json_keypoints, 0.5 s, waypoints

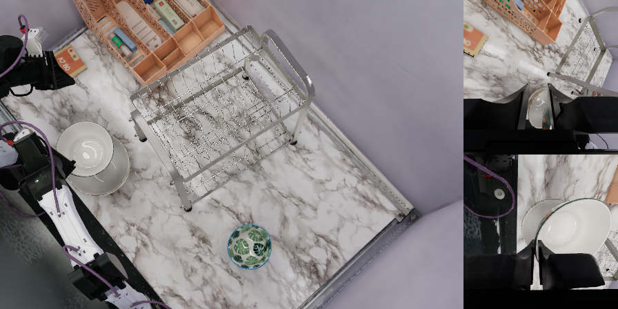R 93 142 205, 12 48 -87, 97 13 20, 5. L 250 324 241, 75 -5 -65, 42 -73 54, 35. Camera 222 -401 1592, 16 19 -97, 75 -66 0
{"right": {"points": [78.5, 85.0, 309.8, 80.9, 140.5, 202.7, 104.7, 143.7, 207.7]}, "left": {"points": [159.0, 330.1, 319.3, 261.0, 303.9, 255.6, 238.1, 344.3, 226.0]}}

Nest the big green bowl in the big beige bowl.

{"right": {"points": [79.0, 77.3, 291.7, 83.8, 118.7, 178.7, 103.0, 122.8, 182.8]}, "left": {"points": [159.2, 330.1, 319.4, 261.2, 303.6, 255.8, 238.2, 344.4, 226.1]}}
